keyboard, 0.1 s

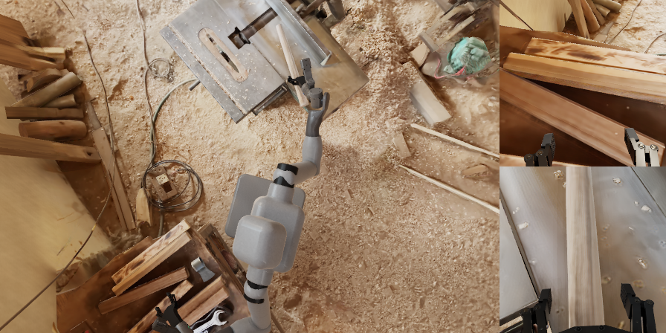R 249 1466 566, -22 70 68, 95 0 30, 72. L -377 1329 -512, -65 57 50, 60 -2 80, 72. Camera 1514, 0 100 7, 100 0 0

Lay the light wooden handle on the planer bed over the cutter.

R> f1
